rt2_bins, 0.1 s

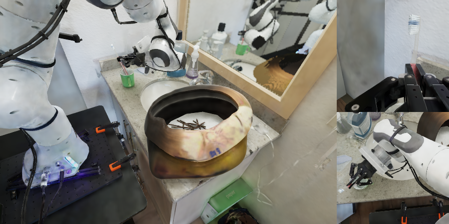R 357 336 152, -61 78 -16, 78 62 3, 9. Camera 128 -498 565, 40 60 -69, 85 -52 3

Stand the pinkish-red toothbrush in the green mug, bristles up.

0 128 128 126 127 129 128 255
